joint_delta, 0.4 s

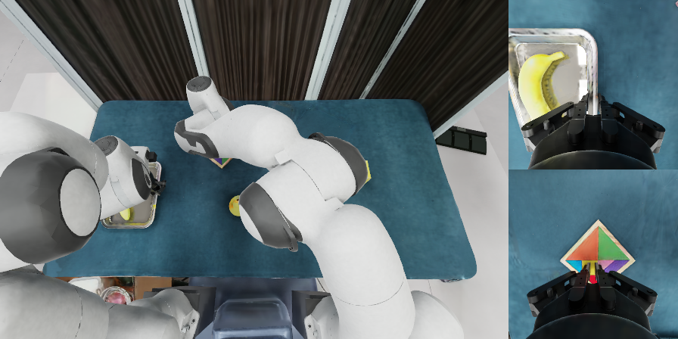R joints 35 50 1 -84 -1 134 73, 586 160 28, 0 0 -100, -99 -12 0, 10. L joints -5 13 18 -155 -16 167 -20, 383 365 30, 0 0 -100, 5 -100 0, 17. Camera 104 -11 869, 41 2 -91, 4 -100 -1

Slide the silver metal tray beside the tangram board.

R499504500500500504499501 L498494499492500500496483
